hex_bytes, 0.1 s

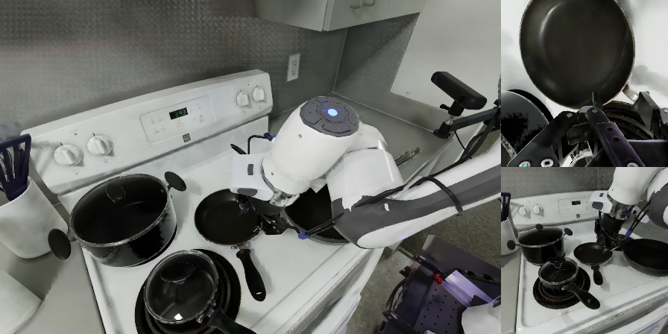R -1 456 353, -29 92 26, 66 39 -64, 41. Camera 589, 0 64 76, 100 0 0

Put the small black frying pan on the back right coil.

82781080680F7F97E4874
